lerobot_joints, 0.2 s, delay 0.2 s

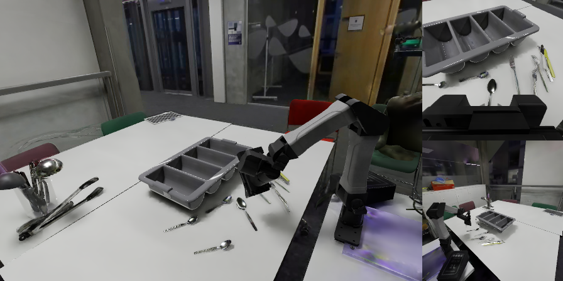R joints 34 91 55 -30 41 56, 319 117 105, 63 -36 -69, -51 -86 -1, 30. Camera 14 753 646, 55 -73 -41, -81 -58 -5
{"j1.pos": 34.2, "j2.pos": 90.8, "j3.pos": 55.2, "j4.pos": -29.9, "j5.pos": 40.7, "j6.pos": 55.6, "grip.pos": 41}

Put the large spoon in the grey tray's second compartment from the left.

{"j1.pos": 36.5, "j2.pos": 95.1, "j3.pos": 54.9, "j4.pos": -31.3, "j5.pos": 43.3, "j6.pos": 62.5, "grip.pos": 41}
